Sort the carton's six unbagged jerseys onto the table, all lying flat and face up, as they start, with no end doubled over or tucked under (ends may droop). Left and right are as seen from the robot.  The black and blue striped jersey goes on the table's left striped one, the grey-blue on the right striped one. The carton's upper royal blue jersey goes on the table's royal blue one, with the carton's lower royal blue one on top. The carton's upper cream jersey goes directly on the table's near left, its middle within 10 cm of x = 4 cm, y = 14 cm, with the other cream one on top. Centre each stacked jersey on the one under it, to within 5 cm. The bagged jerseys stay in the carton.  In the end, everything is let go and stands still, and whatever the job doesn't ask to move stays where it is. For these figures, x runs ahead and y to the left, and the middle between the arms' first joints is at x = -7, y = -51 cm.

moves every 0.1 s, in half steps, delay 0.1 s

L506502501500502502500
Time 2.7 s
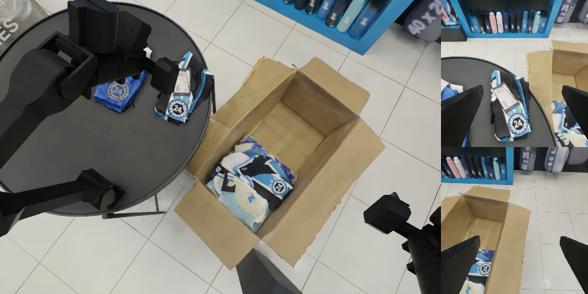C575 R598622254541565563585498447086 L471622339543566562583500444086

L524510502499512506500
L550520501497524512500
L574532501496536517500
L596546497496546520500
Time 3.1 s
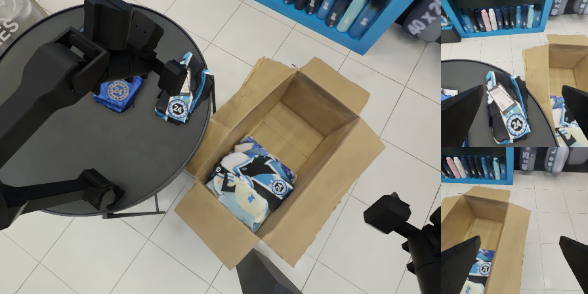C575 R598622254541565563585498447086 L480627339546570554574504433086

L613558489496556524500
L626574478495562527500
L635586465495568527500
L640600450494574525500
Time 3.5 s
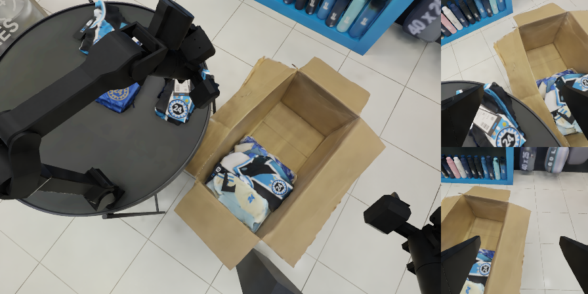C575 R598622254541565563585498447086 L504641335551581530538510408086

L638608434496576522500
L631618419496576520500
L619624406496576519500
L602626397495574515500
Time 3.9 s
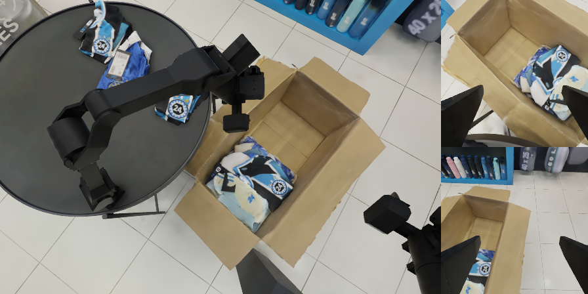C575 R598622254541565563585498447086 L529665319546589500484508402086

L584620395495568513500
L568612399495560511500
L553598408495552507500
L535584422494544505500
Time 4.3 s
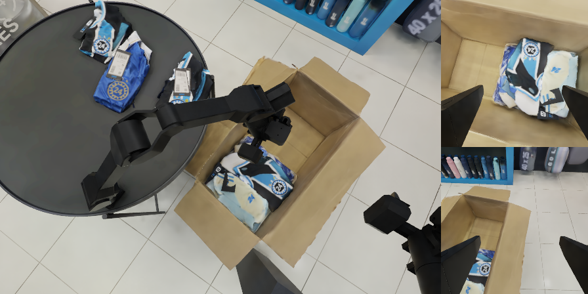C575 R598622254541565563585498447086 L543688298535591477444501417086

L522562442496532502500
L513536465498518502500
L505514485500508500500
hold
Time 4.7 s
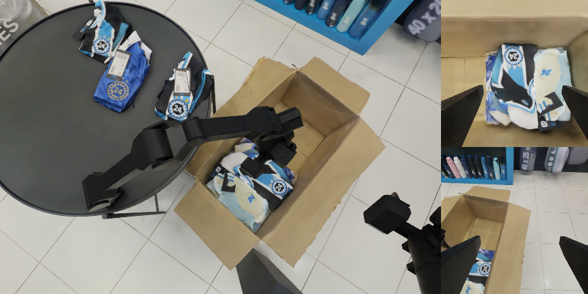C575 R598622254541565563585498447086 L545697290529591471432498427086

hold
hold
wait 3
L506514501
L519554504500498500500
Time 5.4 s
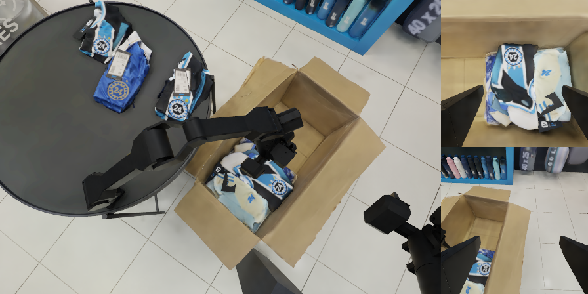C575 R598622254541566563585498447086 L545698290529591471431499427086

L531604505500496498500
L532650501500496496500
L528674497499496494500
L515678492
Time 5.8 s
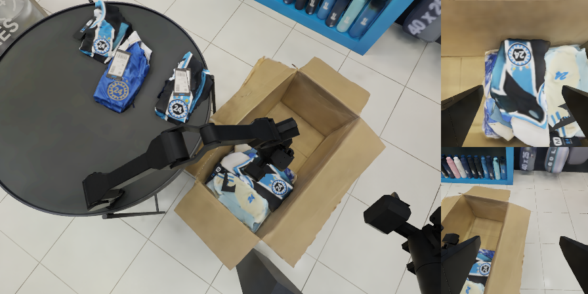C575 R598622254541566563585498447086 L550725290532590471433500426086

L503664488500498496500
L495630488
L495580490500498496500
L498532496
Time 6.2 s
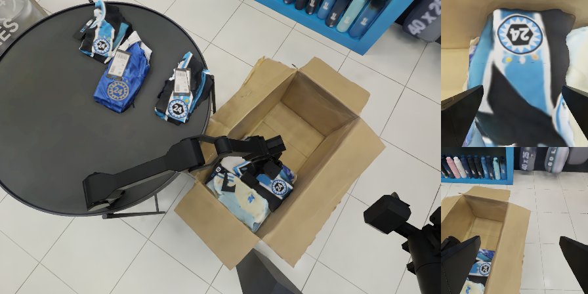C575 R598622254541566563585498447086 L549752287534590471433501425086

L500506500
hold
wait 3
L500504500500500500478
L500508500500500500478
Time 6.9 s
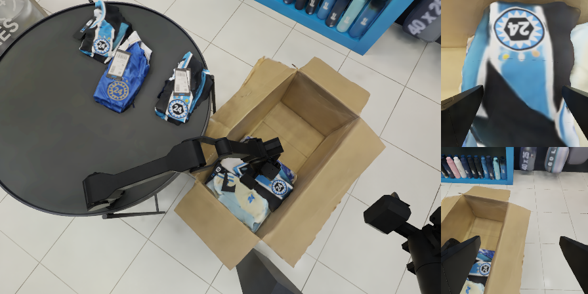C575 R598622254541566563585498447086 L549752287535589471434502425074

L502508502502500500491
L502508500502502500510
L502508500
L502506500500500500479
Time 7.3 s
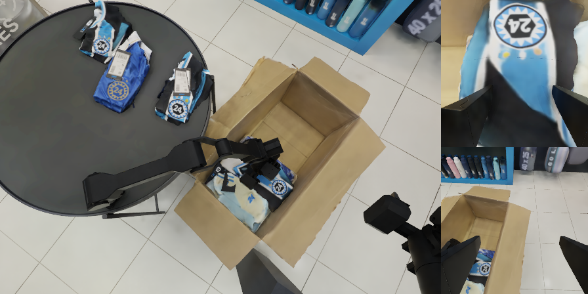C575 R598622254541566563585498447086 L549754288535589472434502425064

L500508500500500500479
L502508500500500500491
L502510500500502500509
L502506500
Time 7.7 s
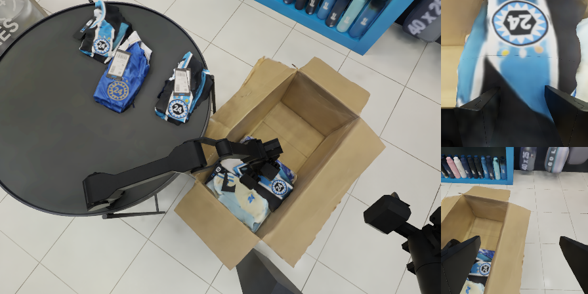C575 R598622254541566563585498447086 L549756288535589472434502425042

L502506502
L502508500
L500510500
L500510500
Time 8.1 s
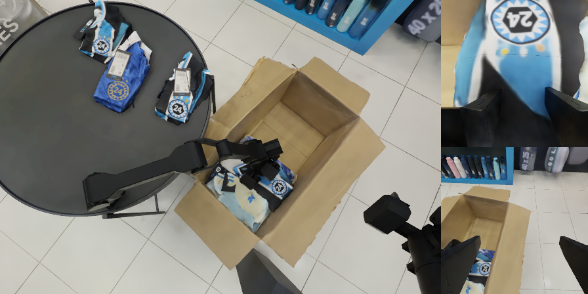C575 R598622254541566563585498447086 L549757287534590472433502425042

L502506500
L502506500
L500508500
L502508500
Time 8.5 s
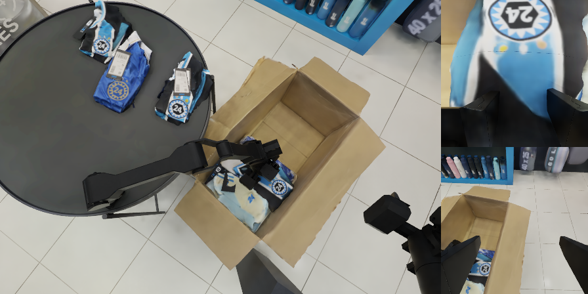C575 R598622254541566563585498447086 L549759287534590472433502425042

L500510500
L500508500
L500500500
L500500500
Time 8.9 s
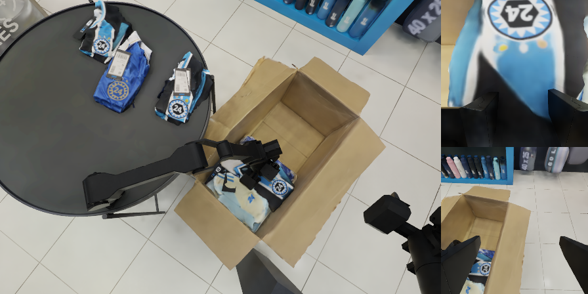C575 R598622254541566563585498447086 L549760287535589471433502426042

hold
hold
hold
L500502500500500500460
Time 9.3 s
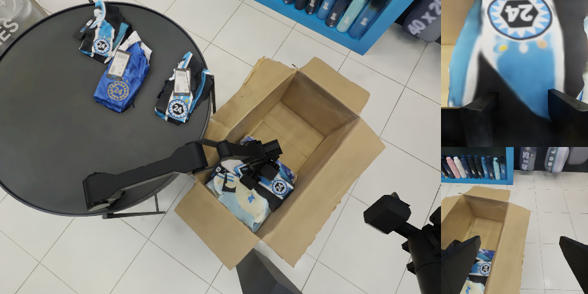C575 R598622254541566563585498447086 L549759287535589471433502426042

L500500500500500500460
L500500500500500500472
L500502500500500500492
L496504498500500500493
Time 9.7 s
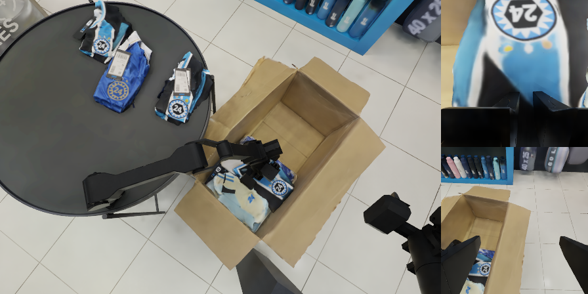C575 R598622254541566563585498447086 L550759288535589471433502425007

L498502500500500500493
L498500500500500500493
hold
hold
